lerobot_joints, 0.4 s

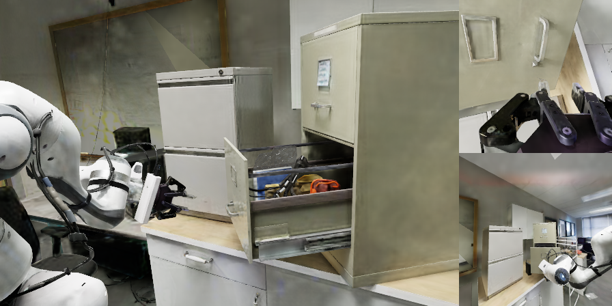R joints 23 -29 -1 -156 -92 134 29, 489 57 256, 79 -45 -42, -36 21 -91, 40. Camera -198 -579 634, 80 55 -23, 55 -83 -6
{"j1.pos": 23.0, "j2.pos": -28.8, "j3.pos": -0.8, "j4.pos": -156.2, "j5.pos": -91.8, "j6.pos": 133.7, "j7.pos": 29.2, "grip.pos": 45}

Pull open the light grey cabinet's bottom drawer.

{"j1.pos": 24.6, "j2.pos": -22.9, "j3.pos": -0.4, "j4.pos": -149.9, "j5.pos": -93.8, "j6.pos": 136.9, "j7.pos": 28.6, "grip.pos": 57}
